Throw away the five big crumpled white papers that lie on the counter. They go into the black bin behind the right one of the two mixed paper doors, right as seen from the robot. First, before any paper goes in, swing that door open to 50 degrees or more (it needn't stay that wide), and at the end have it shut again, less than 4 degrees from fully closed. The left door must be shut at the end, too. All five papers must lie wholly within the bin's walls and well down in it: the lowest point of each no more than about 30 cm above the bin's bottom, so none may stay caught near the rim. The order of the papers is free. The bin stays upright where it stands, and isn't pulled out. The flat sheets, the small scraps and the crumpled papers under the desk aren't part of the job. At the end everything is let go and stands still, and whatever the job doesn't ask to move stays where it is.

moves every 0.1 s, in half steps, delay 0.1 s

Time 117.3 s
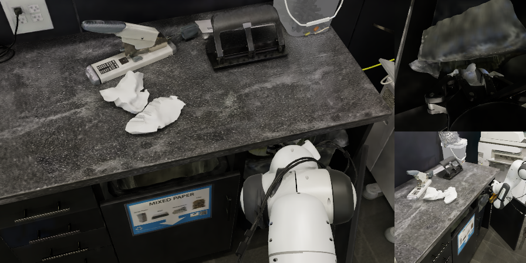C552 R574800473515557581402497520043e548693358

R488516541513494510490
R490512530509496508490
R492510517506496508490
R492506509503498508540
R493504504501498507540
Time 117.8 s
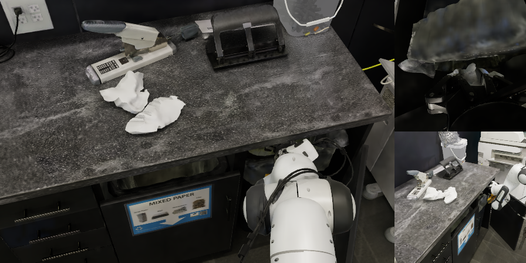C552 R574802478512552584402495518043e550701358

R493504501500498508540
R493504501500498508537
R496506499500498506528
R499504499499500504519
R499504499499500501510
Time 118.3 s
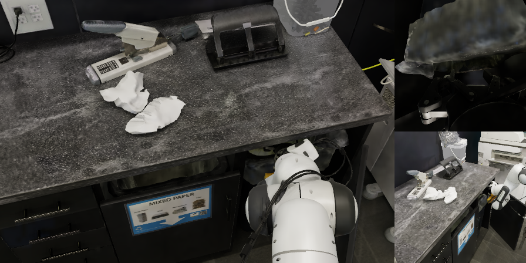C552 R573802479510552585402492517083e551702357

R496502499
R496500501
hold
hold
hold
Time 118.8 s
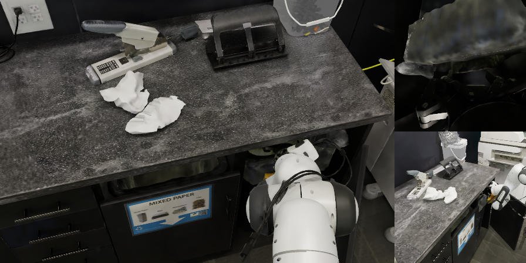C552 R573802479510552585402491517089e551702357

hold
hold
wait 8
R503498486497502497500
R503498475494502494500
R502494449489504489500
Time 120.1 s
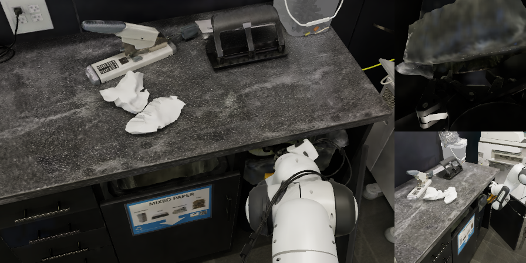C552 R573803479510553584402493516089e549701358

R502488424483508483500
R500476394476508476500
R494464371470508471500
R487448347461506465500
R484434328454504461500
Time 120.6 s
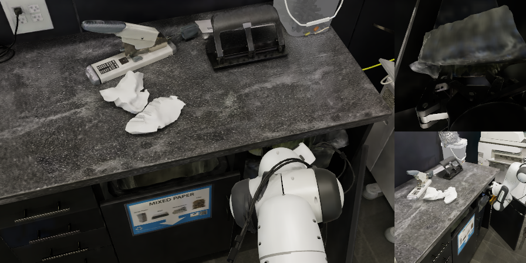C552 R573803468519559578402506519089e540692358

R471416321447498460500
R460402321443492461500
R442380334440482464500
R429364347440474467500
R414350371443464475500
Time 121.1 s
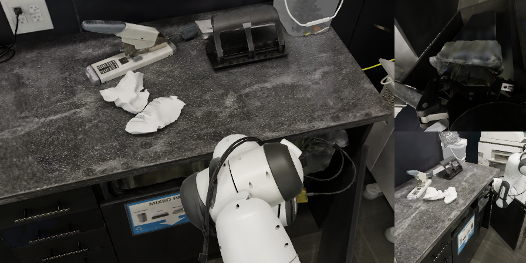C552 R565786444534573558408539505089e516663346

R404344392446456481500
R394344416450446491500
R389344436453440496500
R386350462458432503500
R382354483462426510500
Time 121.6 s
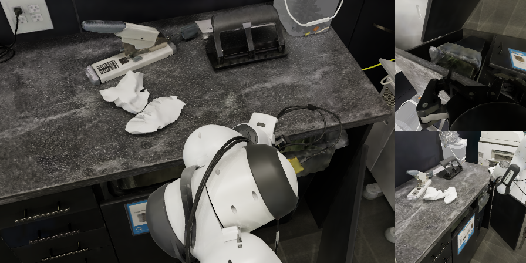C552 R549762434530584545417546470089e509637326

R388372505470426516500
R396382527479428519500
R407398546485432519500
R413414558490436518500
R412436570492438520500
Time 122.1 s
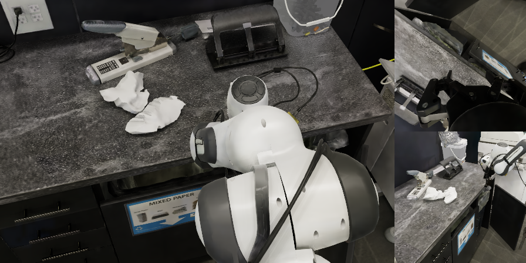C552 R531742435506594535435530431089e526623315

R410452580493436521500
R405466597496432524500
R402478614497428525500
R400496628499426530500
R398510635500426531500
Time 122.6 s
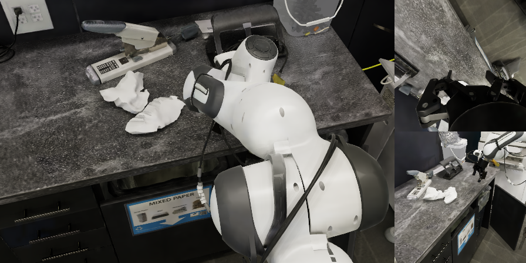C552 R512733448477594524469516406089e531628324

R402524634502428533500
R405534631505432532500
R415540618506438534500
R422544608509444534500
R436542591510454532500
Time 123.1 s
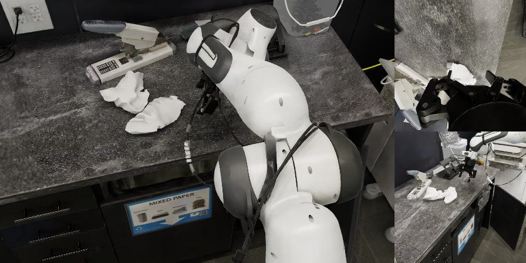C552 R498737462457590508505511401089e533644341

R447540577510462530500
R460532561512472525500
R465524550510478521500
R476510538509486517500
R485500533509492514500
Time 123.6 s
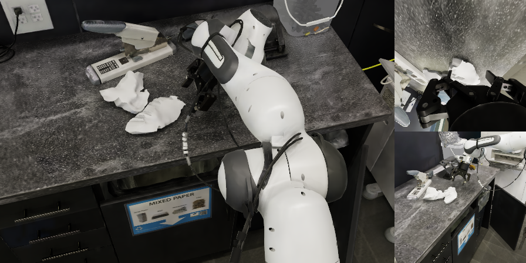C552 R489745470445584499525515404089e536664353

R492496526507496513500
R496494521506498511500
R496494518504500510500
R496496516504500510500
R499498513504500507500
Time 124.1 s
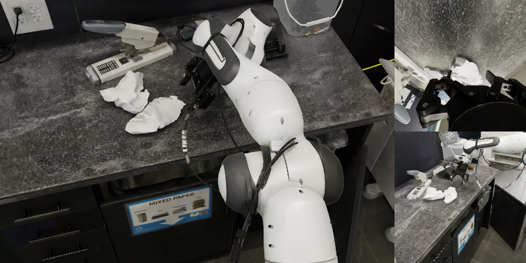C552 R488744472444583499526517405089e536669355

R499502507
R499502504
R497500503
hold
hold
